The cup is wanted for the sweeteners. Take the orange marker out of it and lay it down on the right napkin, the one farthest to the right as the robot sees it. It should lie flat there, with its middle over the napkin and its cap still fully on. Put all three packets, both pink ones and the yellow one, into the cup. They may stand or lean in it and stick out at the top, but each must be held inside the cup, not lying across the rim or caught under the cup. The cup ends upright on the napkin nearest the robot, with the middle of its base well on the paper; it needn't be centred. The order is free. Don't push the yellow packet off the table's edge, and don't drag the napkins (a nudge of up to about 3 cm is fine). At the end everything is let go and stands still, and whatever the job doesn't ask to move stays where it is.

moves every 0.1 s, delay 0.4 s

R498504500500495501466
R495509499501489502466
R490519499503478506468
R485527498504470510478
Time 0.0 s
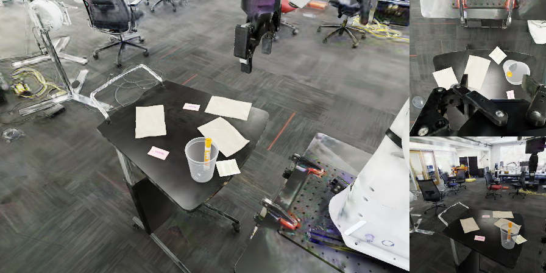C546 R529574375508600499440504420084e621490306

R485532498505465514488
R486533497505462517500
R487533497504462520500
R487532495503462522500
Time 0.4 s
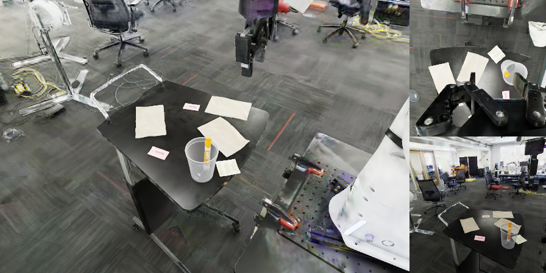C546 R527576375505600501450503413056e622490306

R486531493501463524500
R484531491498464526500
R482531489495465528500
R480531490493466529500
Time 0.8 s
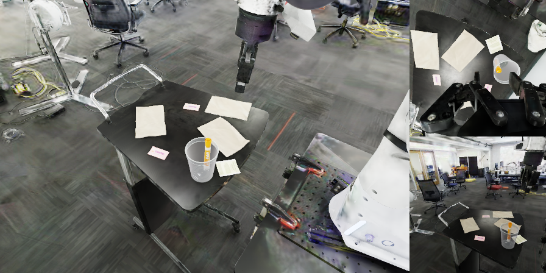C546 R521587375489599503485502401049e626491310

R479532490490468530500
R477533492488470530500
R477534494486474529500
R476534496486476528500
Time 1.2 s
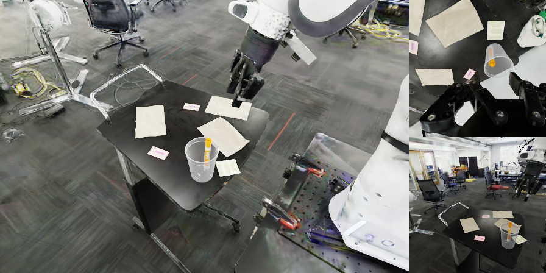C546 R516597374465593493521500402049e633493321

R478526500488482523500e494532580
R480517502490488519500e497532563
R485506502493493513500
R489497501496496509500
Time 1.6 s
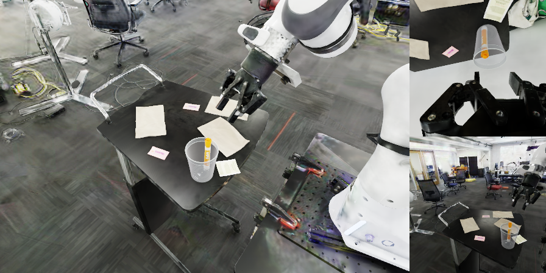C546 R511608370445577468549498413049e636498343

R493493501498498506500
R495493501499498504500
R496495501499499503500
R497495502499499503500
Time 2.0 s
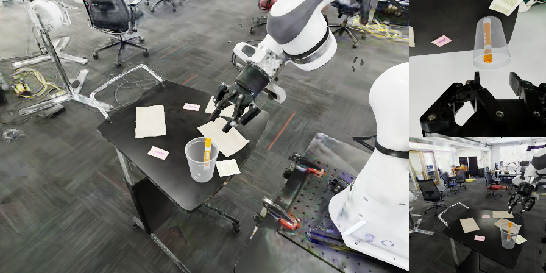C546 R507615370439565454559498419049e635505361

R497496502
R498498501
hold
hold
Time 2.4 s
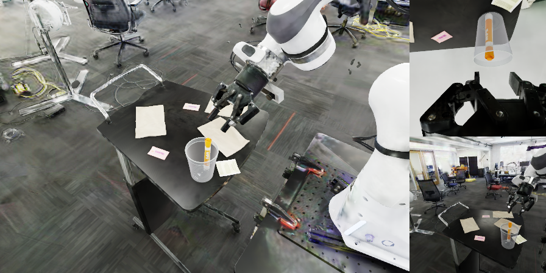C546 R506614370438563453560499420049e636507363

hold
hold
hold
hold
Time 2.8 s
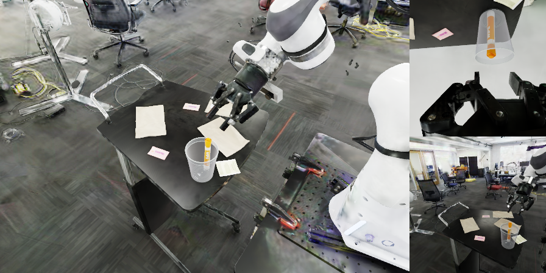C546 R505613370437561453560500420049e636507363

R496510497
R491521493
R487528491
R485531491
R487525494
R491518498
